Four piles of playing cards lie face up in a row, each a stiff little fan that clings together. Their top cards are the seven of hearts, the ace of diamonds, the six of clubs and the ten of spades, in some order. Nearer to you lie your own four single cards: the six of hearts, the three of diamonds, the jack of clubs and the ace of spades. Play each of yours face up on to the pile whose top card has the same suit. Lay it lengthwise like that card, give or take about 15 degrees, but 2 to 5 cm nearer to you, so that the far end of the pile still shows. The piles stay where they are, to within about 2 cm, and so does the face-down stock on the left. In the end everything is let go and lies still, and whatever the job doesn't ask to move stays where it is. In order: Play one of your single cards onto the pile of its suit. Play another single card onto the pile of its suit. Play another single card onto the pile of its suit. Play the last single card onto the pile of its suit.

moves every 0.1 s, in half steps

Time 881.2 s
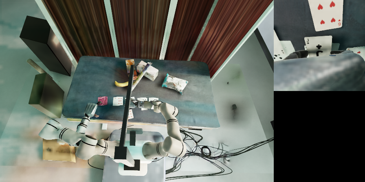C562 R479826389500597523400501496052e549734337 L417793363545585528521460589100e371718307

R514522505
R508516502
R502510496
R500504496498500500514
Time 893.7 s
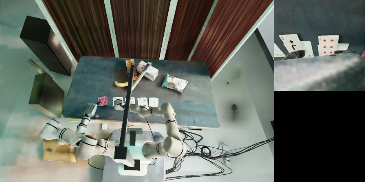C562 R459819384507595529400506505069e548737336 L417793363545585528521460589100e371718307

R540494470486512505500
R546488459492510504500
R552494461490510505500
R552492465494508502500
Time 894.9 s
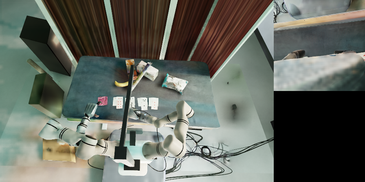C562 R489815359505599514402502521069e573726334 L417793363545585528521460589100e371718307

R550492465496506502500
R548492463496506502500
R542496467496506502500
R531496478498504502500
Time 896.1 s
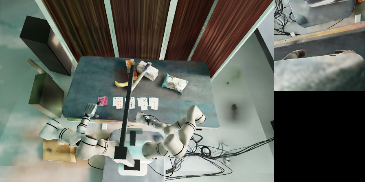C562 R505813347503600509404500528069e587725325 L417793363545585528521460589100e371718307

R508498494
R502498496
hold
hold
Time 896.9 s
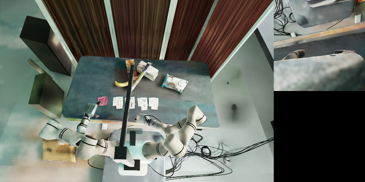C562 R505813347502600509404500528069e588724324 L417793363545585528521460589100e371718307

hold
hold
hold
hold
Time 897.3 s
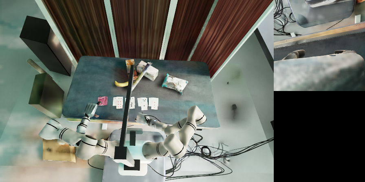C562 R505813347502600509404500528069e588724324 L417793363545585528521460589100e371718307

hold
hold
hold
hold
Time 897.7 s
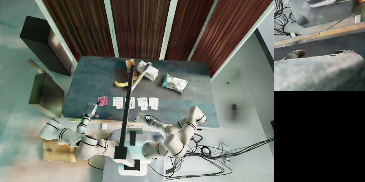C562 R505813347502600509404500528069e588724324 L417793363545585528521460589100e371718307

done
